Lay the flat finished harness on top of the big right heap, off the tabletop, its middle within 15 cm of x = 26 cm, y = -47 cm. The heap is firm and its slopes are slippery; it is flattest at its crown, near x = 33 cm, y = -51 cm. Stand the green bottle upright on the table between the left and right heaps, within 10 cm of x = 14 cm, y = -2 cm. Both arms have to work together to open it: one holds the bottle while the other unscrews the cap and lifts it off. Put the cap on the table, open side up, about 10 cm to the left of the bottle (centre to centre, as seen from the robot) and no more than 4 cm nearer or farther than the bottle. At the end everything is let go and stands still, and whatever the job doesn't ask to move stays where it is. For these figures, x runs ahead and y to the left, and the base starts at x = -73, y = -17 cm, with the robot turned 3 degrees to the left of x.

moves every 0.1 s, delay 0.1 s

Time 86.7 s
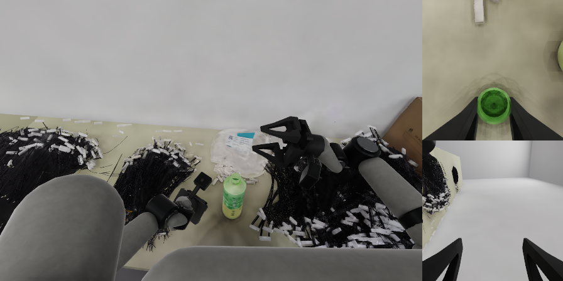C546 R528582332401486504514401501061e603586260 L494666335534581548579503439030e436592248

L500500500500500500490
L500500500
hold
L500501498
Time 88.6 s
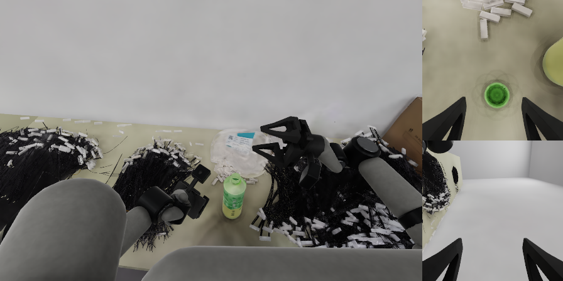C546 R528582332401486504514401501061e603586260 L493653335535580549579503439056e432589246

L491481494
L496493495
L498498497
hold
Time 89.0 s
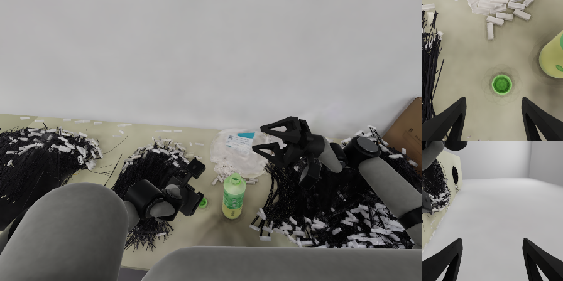C546 R528582332401486504514401501061e603586260 L490647333535580549579503439056e427585245

hold
hold
hold
hold
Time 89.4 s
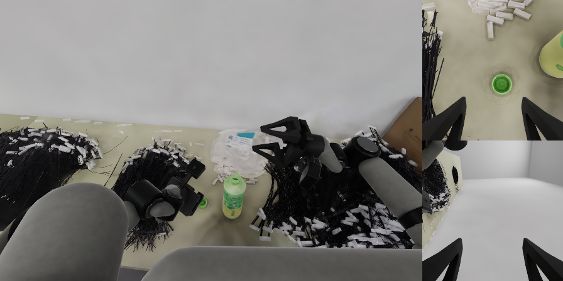C546 R528582332401486504514401501061e603586260 L490647333534580548579503439056e427585245

hold
hold
hold
hold
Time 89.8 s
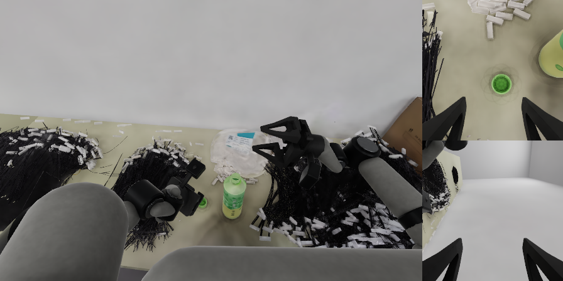C546 R528582332401486504514401501061e603586260 L490647333534580548579503439056e427585245

hold
hold
hold
hold
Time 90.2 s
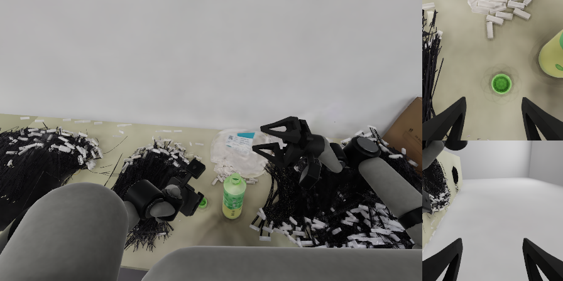C546 R528582332401486504514401501061e603586260 L490647333534580548579503439056e427585245

done
